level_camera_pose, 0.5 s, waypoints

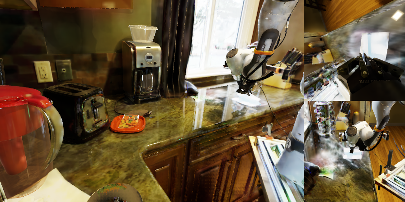R 632 329 1025, 59 75 30, -73 65 -20, 9. Camera 386, 1 36 93, 100 -2 0
R658582506559575530427565480009

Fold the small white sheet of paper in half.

R656584504560574530427566482000
